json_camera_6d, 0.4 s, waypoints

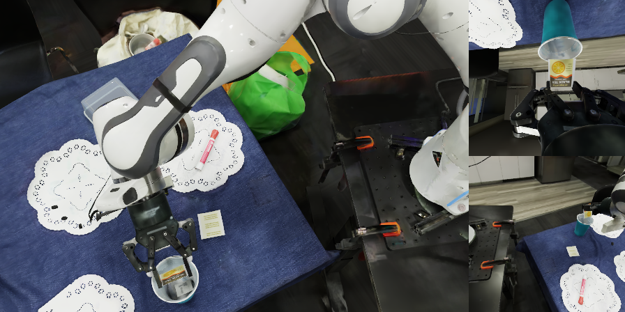R -115 231 883, 31 94 16, 93 -33 14, 56. Camera 1090, 0 -42 -91
{"arm": {"position": [-0.115, 0.231, 0.883], "rotation": [-0.181, -0.108, 0.978, 0.934, -0.330, 0.136], "gripper": 0.056}}

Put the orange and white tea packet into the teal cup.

{"arm": {"position": [-0.117, 0.259, 0.940], "rotation": [-0.193, -0.107, 0.975, 0.933, -0.328, 0.149], "gripper": 0.015}}
